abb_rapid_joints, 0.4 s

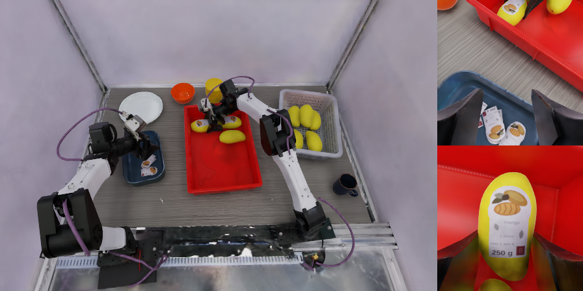R joints 20 151 130 -46 -51 -72, 498 -3 29, -4 82 -57, 98 15 14, 54. L joints 4 80 43 2 50 28, 355 212 152, 58 -72 -37, -78 -63 1, 58. Camera -162 21 923, 52 -6 -85, -11 -99 0
T_ROB_R: MoveAbsJ [19.8,151.3,129.8,-45.5,-51.1,-71.5], vmax, fine, tool0;
T_ROB_R: g_MoveTo 54.3;
T_ROB_L: MoveAbsJ [4.1,79.6,42.6,2.2,49.7,27.9], vmax, fine, tool0;
T_ROB_L: g_MoveTo 57.6;

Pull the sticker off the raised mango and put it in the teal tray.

T_ROB_R: MoveAbsJ [20.0,148.5,129.9,-47.7,-50.9,-70.9], vmax, fine, tool0;
T_ROB_R: g_MoveTo 14.4;
T_ROB_L: MoveAbsJ [3.3,84.3,48.6,-2.6,54.3,31.5], vmax, fine, tool0;
T_ROB_L: g_MoveTo 58.1;
